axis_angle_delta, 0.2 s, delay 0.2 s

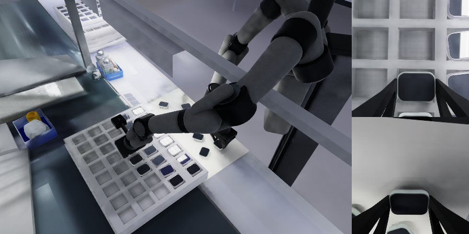R 183 108 5, 0 1 -100, -83 55 0, 47. L 517 295 80, 41 -29 -86, -57 -82 1, 47. Camera 170 806 846, 20 -67 -71, -96 -29 0

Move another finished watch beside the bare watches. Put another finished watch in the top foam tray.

right position: 0.0 0.0 0.0; gripper: 6.2
left position: 0.0 0.0 0.0; rotation: 0.52 -0.58 -0.63 0.1; gripper: 6.2
